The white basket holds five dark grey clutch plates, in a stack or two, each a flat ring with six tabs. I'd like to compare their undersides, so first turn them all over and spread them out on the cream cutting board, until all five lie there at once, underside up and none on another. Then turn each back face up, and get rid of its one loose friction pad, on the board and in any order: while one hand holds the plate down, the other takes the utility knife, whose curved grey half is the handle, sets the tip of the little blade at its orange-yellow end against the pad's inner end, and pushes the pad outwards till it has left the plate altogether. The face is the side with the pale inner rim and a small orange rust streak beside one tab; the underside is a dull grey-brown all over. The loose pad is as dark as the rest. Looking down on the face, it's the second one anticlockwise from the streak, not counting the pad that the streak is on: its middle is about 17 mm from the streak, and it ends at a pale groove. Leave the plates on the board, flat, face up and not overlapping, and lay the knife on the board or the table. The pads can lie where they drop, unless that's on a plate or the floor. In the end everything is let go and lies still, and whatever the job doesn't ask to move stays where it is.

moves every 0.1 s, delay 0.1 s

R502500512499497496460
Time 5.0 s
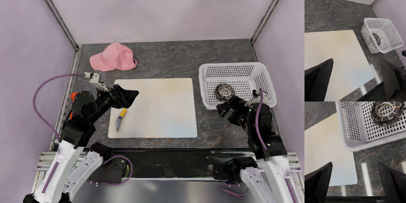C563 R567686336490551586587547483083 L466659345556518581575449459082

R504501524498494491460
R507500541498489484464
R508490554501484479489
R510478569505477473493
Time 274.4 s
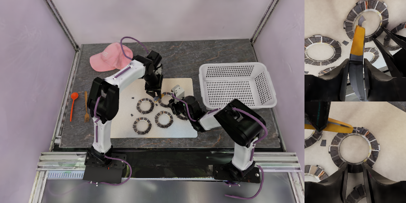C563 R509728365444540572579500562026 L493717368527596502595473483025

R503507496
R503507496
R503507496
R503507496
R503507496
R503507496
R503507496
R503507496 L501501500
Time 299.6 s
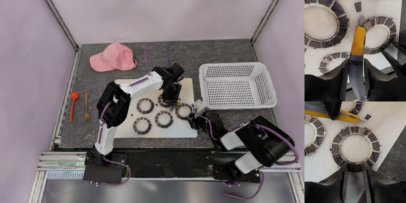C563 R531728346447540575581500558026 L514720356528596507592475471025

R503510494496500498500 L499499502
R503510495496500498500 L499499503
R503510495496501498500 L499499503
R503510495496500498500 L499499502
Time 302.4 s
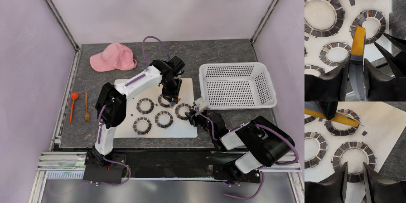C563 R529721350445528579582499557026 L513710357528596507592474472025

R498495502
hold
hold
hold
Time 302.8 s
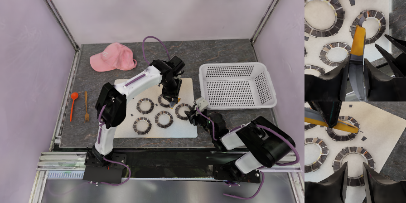C563 R529719350444524579582499557026 L513710357528596507592474472025

R502488500498500499500 L487502498503500499490
R504475500497501499500 L475503497507499497490
R509467497492502496500 L458505497513499496490
R515474492485504492500 L451506502519500494490
R526495482472506485500 L443507510528501494490
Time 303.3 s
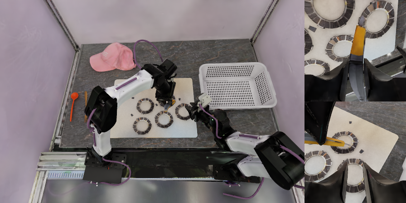C563 R529703352444517581582498557026 L504709353531595511592473473025

R534514473462508480500 L438509514533502495490
R543527467456510477540 L431510514536504499490
R550531461454512477540 L428510513537505502490
R552527461455513479540 L429509511537505504490
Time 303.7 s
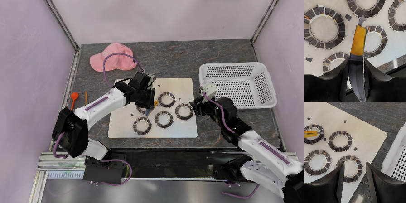C563 R535692350452536580585499552051 L481710350535587535591476467025

R551520462459514481518 L430509508536505506490
R543511471466512485512 L437511509532502506490
R535505479472511489500 L443513509528499506490
R526498492481510494500 L453517511522495506490
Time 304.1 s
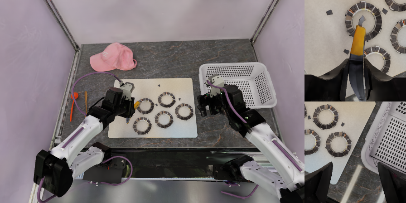C563 R547689346467562571591499542081 L458712348533572561592489463025

R518492502489509497500 L462520511518493504490
R511496501492506498500 L476524509511495503490
R507502498493504499500 L485528506506497502490
R505509494493503499500 L494526504503500502490
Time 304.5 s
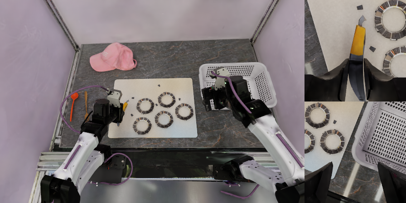C563 R552684349474567570593499537081 L445718348524564573596497471025

R505511493493503499500 L499524503501502502490
R503510494493503499500 L501519504
R503510494493503499500 L501516504501502502490
R503508495494503499500 L500514504
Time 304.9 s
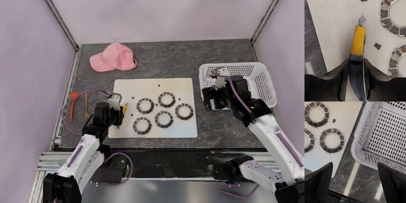C563 R552685348475569568593499536081 L444724347524564573596497472025

R502504496497502500500 L500515502500501502490
R501500498 L500514502
L500513501499501502490
R500498501 L500512501
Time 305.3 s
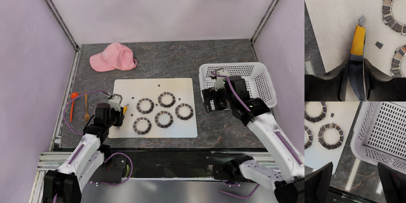C563 R553688347476572565594500534081 L444726346523565572596497472025

R500498501 L500510502
R500498501 L500509502
R500498501 L500509502
R500498501 L500508502
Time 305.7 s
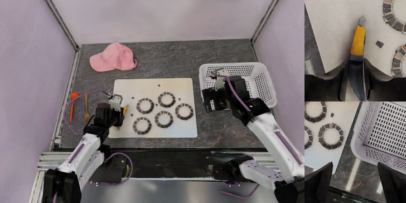C563 R553688347476572565594500534081 L444727346523566571596497472025

R500498501 L500508502
L500506503
L500503504
L500500504
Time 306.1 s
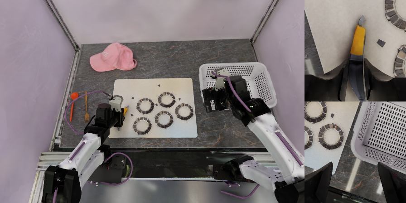C563 R553687347476571566594500534081 L443729346523567570596497471025

L500497504
L499498502
hold
hold
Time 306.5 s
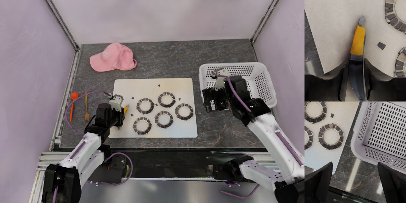C563 R553687347476571566594500534081 L444729347523566572596498471025

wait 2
L500501499500500500523
L500501499500500500523
L500501499499500500521
L500503497
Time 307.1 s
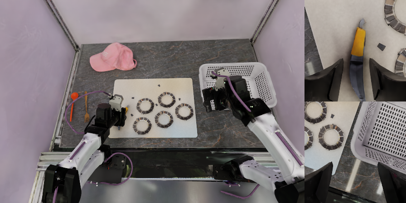C563 R553687347476571566594500534081 L444728348523564573596499471045

L499504496
L500504496
L499504496
L498495502497499500500
L497485508497497501500
L495469520497495501536
